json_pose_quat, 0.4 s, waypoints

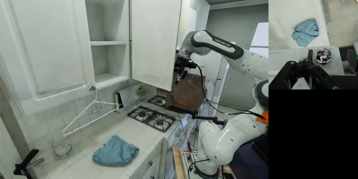R 208 -255 506, 36 35 -87, -70 72 0, 65. Camera 329 567 777, 15 -91 -38, -99 -16 0
{"arm": {"position": [0.208, -0.255, 0.506], "rotation": [0.238, -0.362, 0.896, 0.097], "gripper": 0.065}}

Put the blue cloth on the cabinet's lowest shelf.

{"arm": {"position": [0.219, -0.259, 0.500], "rotation": [0.237, -0.377, 0.890, 0.100], "gripper": 0.070}}
